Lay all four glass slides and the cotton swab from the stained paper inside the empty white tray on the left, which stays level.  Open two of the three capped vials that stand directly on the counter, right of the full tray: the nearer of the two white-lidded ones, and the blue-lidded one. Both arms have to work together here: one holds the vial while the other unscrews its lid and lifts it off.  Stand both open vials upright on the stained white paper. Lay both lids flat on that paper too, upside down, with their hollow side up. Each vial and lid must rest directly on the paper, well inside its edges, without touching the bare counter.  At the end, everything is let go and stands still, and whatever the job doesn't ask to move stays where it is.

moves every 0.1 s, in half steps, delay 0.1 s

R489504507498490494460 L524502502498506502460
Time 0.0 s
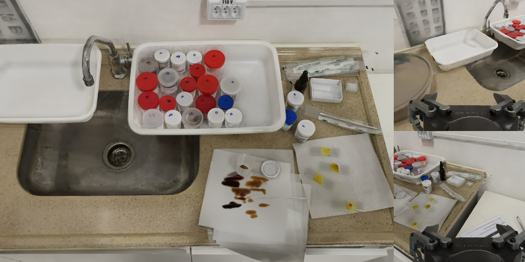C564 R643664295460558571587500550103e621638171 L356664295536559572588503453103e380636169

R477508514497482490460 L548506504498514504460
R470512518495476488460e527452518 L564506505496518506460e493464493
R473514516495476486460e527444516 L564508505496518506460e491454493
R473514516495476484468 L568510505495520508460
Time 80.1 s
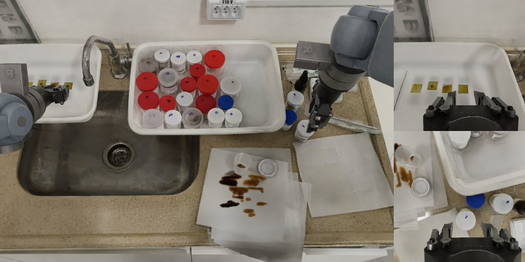C564 R565687346501600499522500597052e583554278 L412695377501573569600499500034e381580264

L498498494
L500502496
L498504498
L498504498
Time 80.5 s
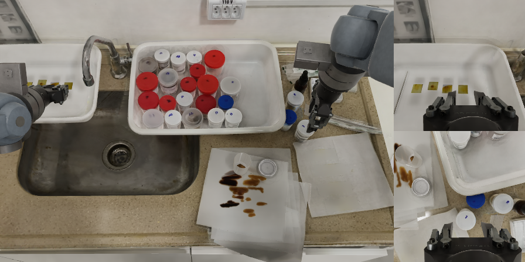C564 R565687346501600500522500597052e583554279 L412694376501573569600499500034e381579262

L498504498
L498504498
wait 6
R500512500 L505474482498504500500
R500524500 L513450467498510500500
R498528496 L518438469500512500500
R496528496 L523446460498514500500
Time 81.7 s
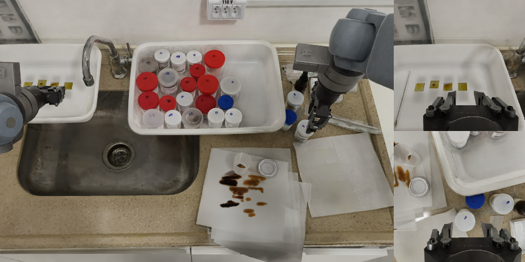C564 R565689346501600500522500597052e583555280 L412689372503574567600500496034e379577257

R496528498 L526448452498514500500
R496522496 L521464468498510500500
R498516498 L523476466498512500500
R498516500 L522480454498514500500e478508450
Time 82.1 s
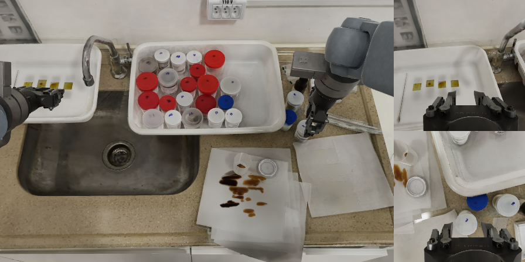C564 R565694346501600500522500597052e583558282 L416680364508575566599501487034e375574246

R498512498500500500477 L531482440496518500500e473516438
R498506498500500500477 L537484435496520500500
R496502498500500500483 L537484433496520500500
R496502496500500500488 L528488454498514498500
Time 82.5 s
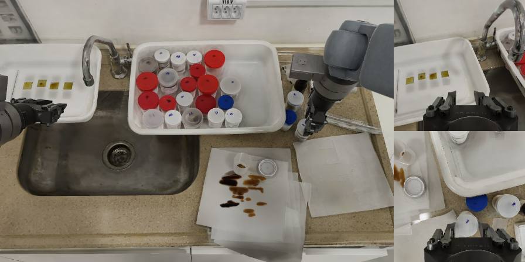C564 R565695346501600500522499597041e583558282 L421678352515577562597501475034e371575236

R493474483500502502488 L528488456498514500500
R488446473498502502488 L529488442498516500500e503482460
R493458483 L525490460498512500500e508476475
R487484465500502500490 L527492462498514500518
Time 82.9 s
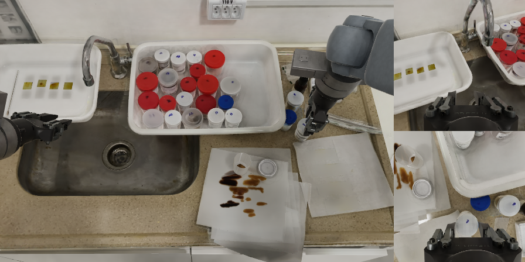C564 R564689344500600500523500597041e583554278 L426676342522578558594500465034e370575227

R479496438500506500490 L536492451500518500518
R472494424e493464465 L545490439500520498513
R480498450e481474480 L533494461498512498500e515468485
R484500451498502498490 L536498473500512496500e514472497
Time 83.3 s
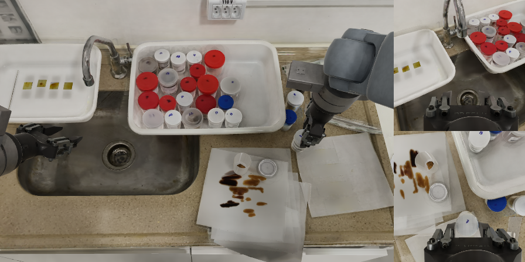C564 R560687334500600501526499597041e584549273 L432675333528578555589499455051e371572222

R481500440498506498490 L549502470504516496500
R472500424498504500490 L561506459502518494500
R478502446 L546502472502512494500
R478502446498504500490e478476480 L550504480504512494500
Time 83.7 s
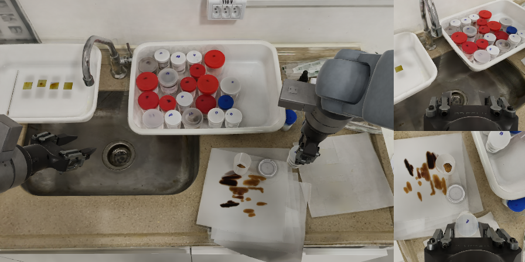C564 R556687323501600500529499596041e582545268 L441675327536577553584498446051e372570221

R477502438500506500490e470472478 L564506479507516493500
R474502426498504500490 L576510472505518490500
R484504445 L552506478503512492500
R487522461 L552506480504512494500
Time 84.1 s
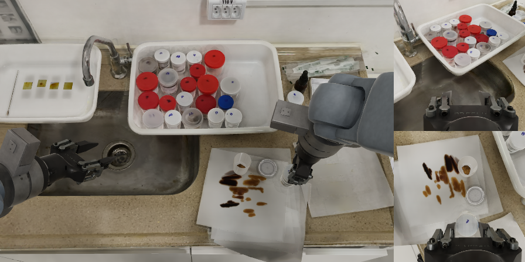C564 R551688312500600500533500595041e579541264 L452677323545573552578496438051e370575223

R487538465e482506519 L562508479507516493500
R491538467e480506520 L575510470505518490500
R499526482 L574510472505518490500
R502514494 L558506479505514492500e488538519
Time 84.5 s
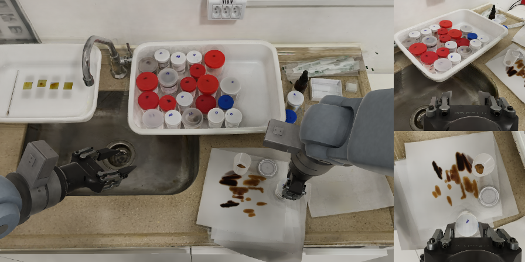C564 R549693307500600500532500595041e577541266 L464679319554568550571495430051e368580227

R500506496 L556508478505512492500e490536521
R500504498 L564508477507514491500
L573512470505518490500
L550508478502512494500
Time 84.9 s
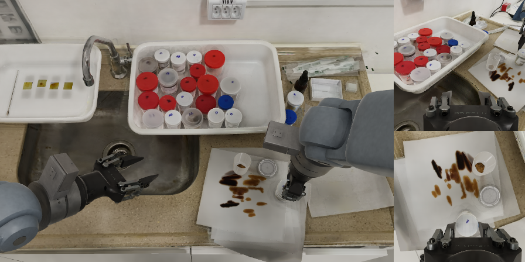C564 R549694306500600500532500595041e576542267 L478680314564562546562494422051e367586234

L550508480504512494500
L562508477507516493500
L571514470505518492500
L548508478502512494500
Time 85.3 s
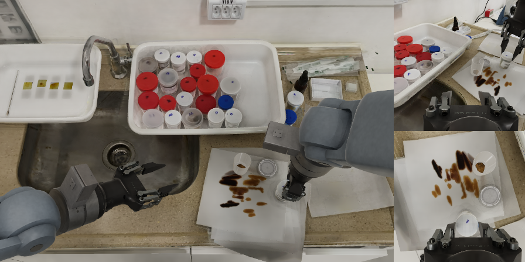C564 R549694306500600500532500595041e576542268 L490682310571557542554495416051e370586245

L548508480502512494500e516510547
L562508479507516493500
L570512474507518493500
L548510482502512494500
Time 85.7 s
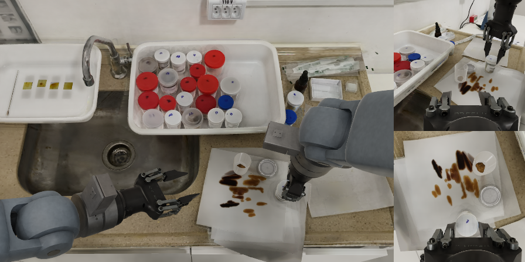C564 R549694306500600500532500595041e576542268 L500683306577552537546495411051e374588256

L549510484502512494500
L561510485507514493500
L572514480507516493500e541532569
L545510488502510496500e523526542
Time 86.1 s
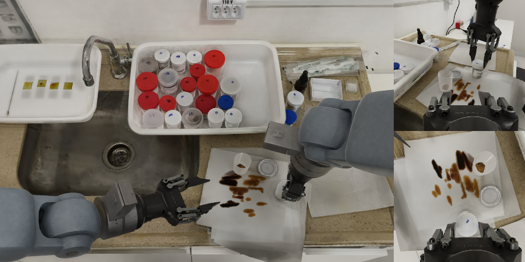C564 R549695306500600500532500595041e576542268 L511685302582547531537496407051e381590269

L546512496502510496500
L560518501504512494500
L572524500505512492500
L544516504504506496500
